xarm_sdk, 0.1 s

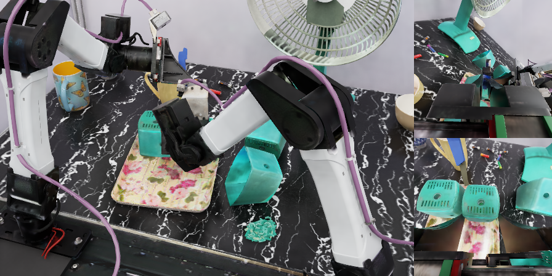R 314 87 65, 91 18 -37, 21 -98 3, 86. L 403 132 172, 34 -93 -13, -77 -35 54, 11. Camera -475 -183 714, 76 23 -61, 30 -95 0
right.set_servo_cartesian([313.8, 87.1, 64.8, 175.9, -68.0, 15.9])
right.set_gripper_position(845)
left.set_servo_cartesian([403.1, 132.2, 172.3, 103.2, -56.6, 9.2])
left.set_gripper_position(105)

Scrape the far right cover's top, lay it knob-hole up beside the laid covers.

right.set_servo_cartesian([319.4, 92.2, 72.4, 178.6, -68.9, 12.5])
right.set_gripper_position(850)
left.set_servo_cartesian([404.4, 125.2, 169.4, 100.6, -58.2, 9.3])
left.set_gripper_position(0)
